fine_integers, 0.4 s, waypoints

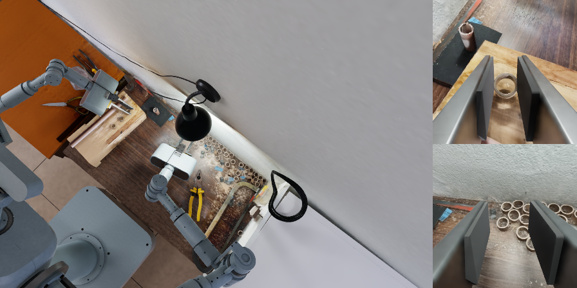R 555 -108 97, 77 23 -60, 23 -97 -8, 33. L 495 161 98, 19 -70 -69, -94 -34 9, 18. Camera 395 -368 1382, 17 12 -98, 64 -77 2
55549,-10816,9686,-26499,-2533,-13124,3335,49497,16137,9841,20663,-13905,8129,1847

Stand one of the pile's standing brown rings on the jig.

55822,-11634,8666,-26846,-2910,-12748,3342,49493,16134,9724,20605,-13977,8088,3241
